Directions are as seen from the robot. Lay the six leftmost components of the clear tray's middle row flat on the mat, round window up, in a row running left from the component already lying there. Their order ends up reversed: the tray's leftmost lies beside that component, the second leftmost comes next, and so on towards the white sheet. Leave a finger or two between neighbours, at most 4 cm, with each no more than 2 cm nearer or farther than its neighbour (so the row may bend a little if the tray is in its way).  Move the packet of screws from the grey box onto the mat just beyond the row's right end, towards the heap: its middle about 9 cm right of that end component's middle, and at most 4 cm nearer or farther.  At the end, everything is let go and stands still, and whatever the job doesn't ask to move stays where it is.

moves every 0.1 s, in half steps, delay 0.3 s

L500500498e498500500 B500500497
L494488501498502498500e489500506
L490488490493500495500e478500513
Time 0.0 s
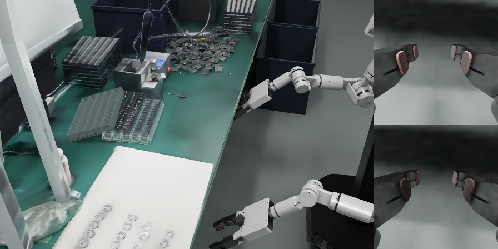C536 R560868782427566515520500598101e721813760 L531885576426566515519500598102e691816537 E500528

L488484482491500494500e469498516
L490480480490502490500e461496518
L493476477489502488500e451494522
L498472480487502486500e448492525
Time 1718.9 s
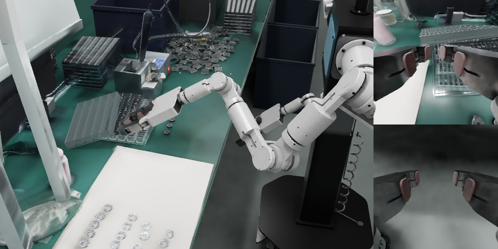C536 R577900771427567516520499598101e710772723 L438777623418555512518505598034e568754548 E500528

L501502504
L501500506
L501500506
L501500506
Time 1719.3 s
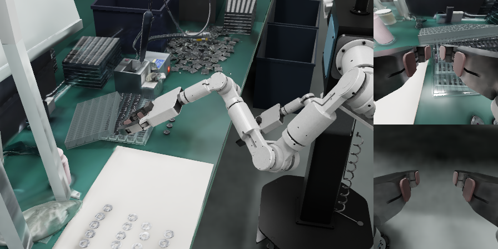C536 R577900771427567516520499598101e710772723 L438778624418555512518505598034e568754548 E500528

L501500506
L501500504
L501500504
L501500506
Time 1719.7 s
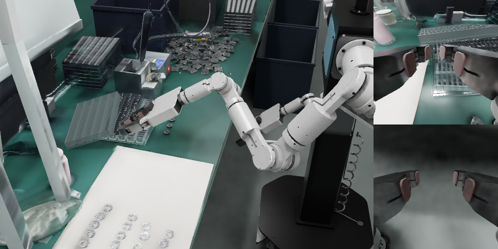C536 R577900771427567515520499598101e710772723 L438778624417555512518506598035e569754549 E500528

L503500504
hold
hold
hold
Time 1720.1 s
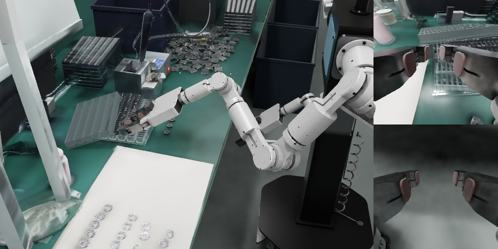C536 R576900771427567515519499598101e710772723 L438778624417555511517506598034e569754549 E500528

L501500504
L499500506
L499500506
L501500504
L501500504
L501500506
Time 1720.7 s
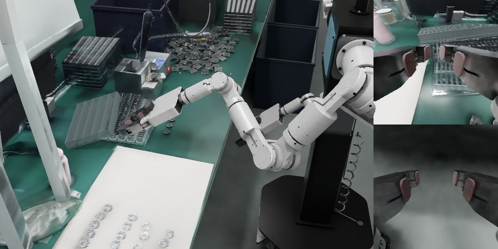C536 R576900771427567515519499598101e710772723 L438778624418555511517505598034e569754550 E500528

L501500506
L501502504
L501500506
L501500504
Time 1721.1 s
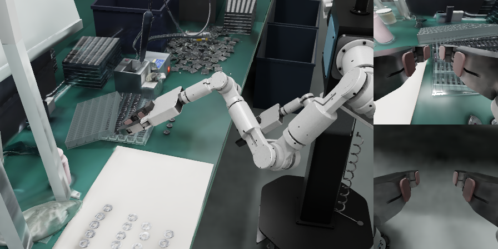C536 R576900771427567515519499598101e710772723 L439778625418555511517505598034e569754550 E500528

L501502506
L501500506
hold
hold
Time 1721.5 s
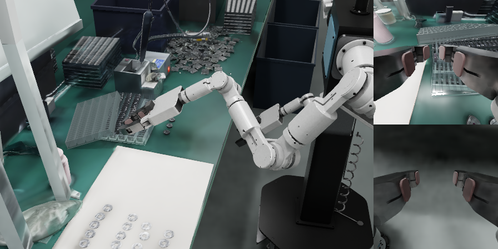C536 R576900771427567515519499598101e710772723 L439778626417555511517505598034e569753551 E500528

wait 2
L500500502
L501500504
L501502504
L501502506
L501500506
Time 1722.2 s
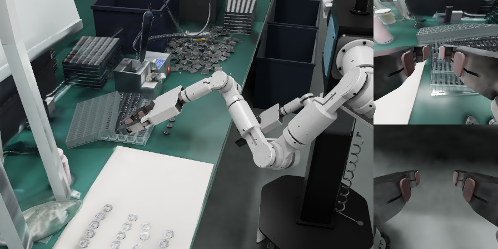C536 R576900771427567515519499598101e710772723 L439778627418555511517506598034e569753551 E500528

hold
L501500504
L501500504
hold
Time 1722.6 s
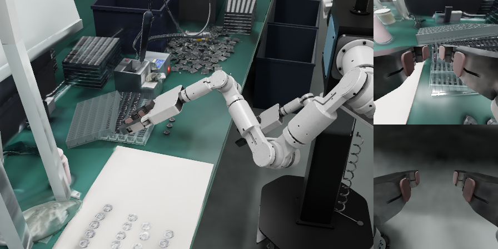C536 R576900771427567515519499598101e710772723 L439778627417555511517505598034e569753552 E500528

hold
hold
hold
L499498496
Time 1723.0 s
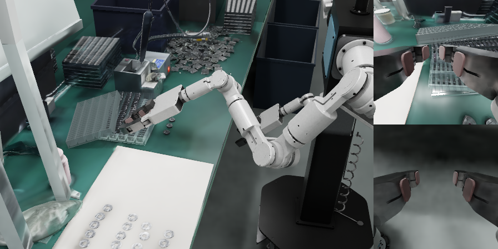C536 R576900771427567515519499598101e710772723 L439778628418555511517505598034e569753552 E500528

L498498492
L498496490
L498492490
L498486492
L499482494
L499478496
L500476498
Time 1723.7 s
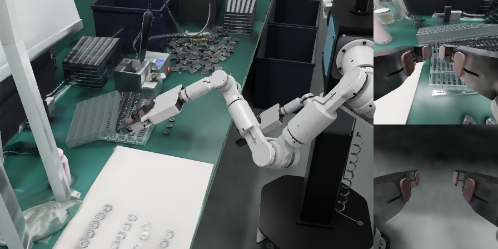C536 R576900771427567515519499598101e710772723 L439777627418556512517505598034e568753552 E500528

L500478502489498504496
L503484504475496509500
L503492507471498508500
L502498508469500506500
